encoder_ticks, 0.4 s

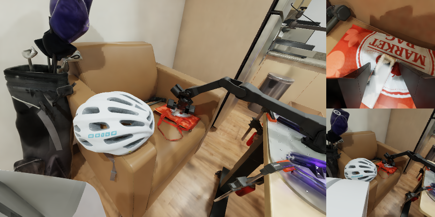R joints -1 176 134 -27 23 54, 588 -80 -186, 33 -39 -86, -85 -52 -9, 54. Camera 249 591 343, 47 -66 -58, -74 -65 14
2032,4046,3576,1735,2307,2665,54

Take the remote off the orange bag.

2032,4049,3577,1739,2307,2664,54
